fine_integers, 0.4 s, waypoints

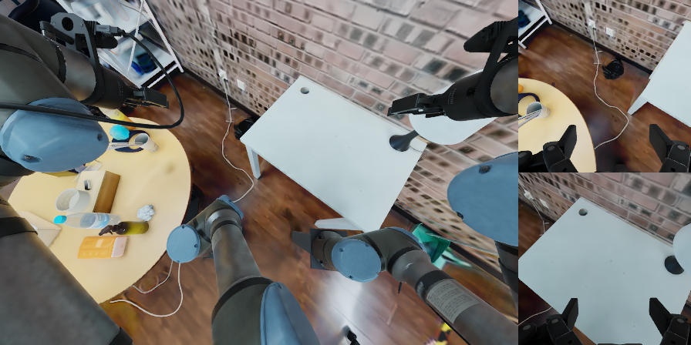R 376 -335 426, 48 0 -88, 0 -100 0, 87. L 369 340 437, 49 4 -87, 0 -100 -4, 87. Camera 81 4 761, 32 7 -95, 8 -100 -5
37649,-33516,42560,-30387,43,-7842,8708,36930,34017,43670,-29975,100,-7923,8694

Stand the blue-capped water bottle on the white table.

37649,-33516,42560,-30387,43,-7842,8708,34272,37433,42451,-30146,117,-7412,8760
